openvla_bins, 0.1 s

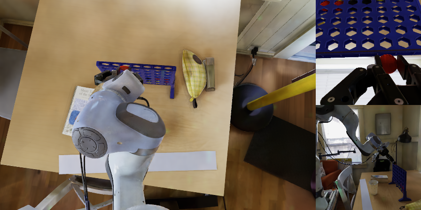R -103 -103 717, 6 -51 86, -99 -10 1, 30. Camera 968, 0 -16 -99

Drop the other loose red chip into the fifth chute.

128 126 129 128 129 127 1
